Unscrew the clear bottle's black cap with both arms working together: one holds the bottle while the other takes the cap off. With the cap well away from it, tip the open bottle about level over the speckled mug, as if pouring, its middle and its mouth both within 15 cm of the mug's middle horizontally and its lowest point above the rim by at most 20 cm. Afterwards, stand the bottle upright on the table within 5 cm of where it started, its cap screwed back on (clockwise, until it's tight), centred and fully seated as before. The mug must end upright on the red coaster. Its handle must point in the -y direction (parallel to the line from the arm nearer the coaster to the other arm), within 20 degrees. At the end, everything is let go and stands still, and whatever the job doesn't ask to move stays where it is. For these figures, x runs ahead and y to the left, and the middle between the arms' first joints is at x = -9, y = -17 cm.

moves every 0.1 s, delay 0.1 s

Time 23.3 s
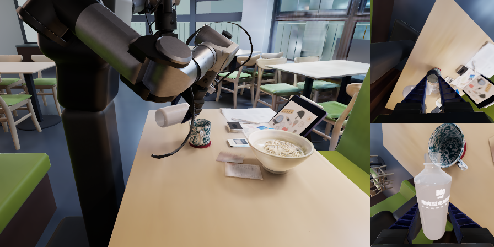C523 R495577453461587531557549434066e492521380 L485546506500600500580500560030e460469569

hold
hold
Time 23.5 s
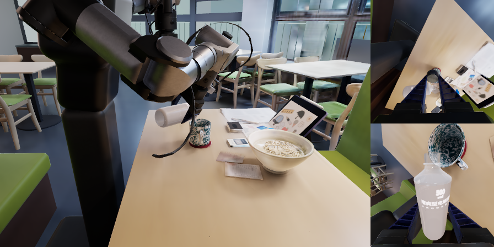C523 R494577453461587531557549434066e491521379 L485546506500600500580500560030e460469569

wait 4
R499500499504502494490
R499500498507503488490
R497500495511504481490
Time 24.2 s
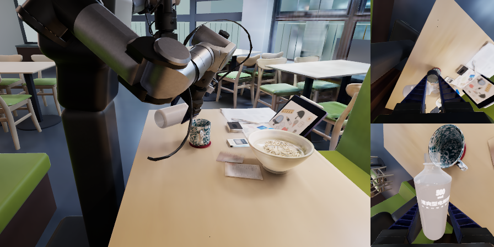C523 R494577453467588534559548435066e490522376 L485546506500600500580500560030e460469569

R496499495514505477490e463506447
R493499493515505476490
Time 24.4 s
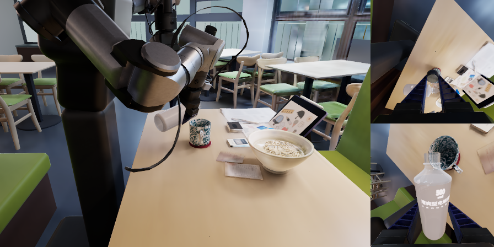C523 R495578452482588543563544436066e484523367 L485546506500600500580500560030e460469569

R493498495515505475490
R491498495515505476490
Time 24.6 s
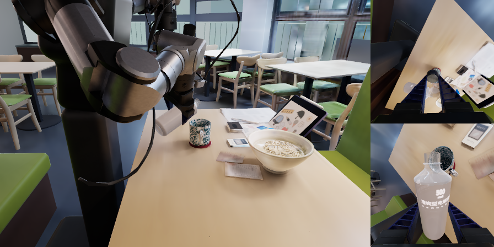C523 R495578450505583555570536438066e470524354 L485546506500600500580500560030e460469569

R491499495515505477490
R492501495515506477490 L501502484
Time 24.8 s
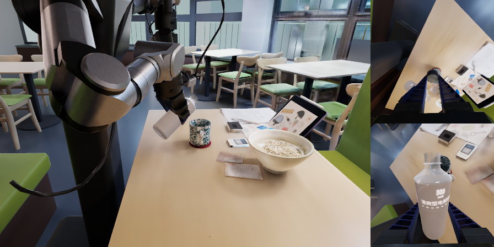C523 R495577449518577561573531439066e460525348 L485546506500600500580500560030e461469569

R492503496515506477490 L502503468
R491506496514506478490 L504504452
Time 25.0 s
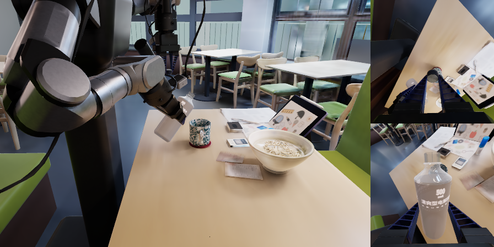C523 R495577449539560570576522439066e439525343 L485547499499600499580501561030e470473565

R492510495514506479490 L506505443
R494512496514506478490 L505505438
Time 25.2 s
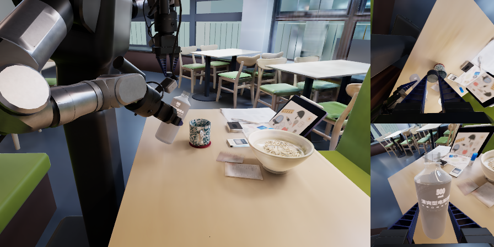C523 R494578448548549573577517438066e428525343 L486548490499600499580501561030e479476558

R496513495514507477490 L505505438
R496516495514507478490 L506505439
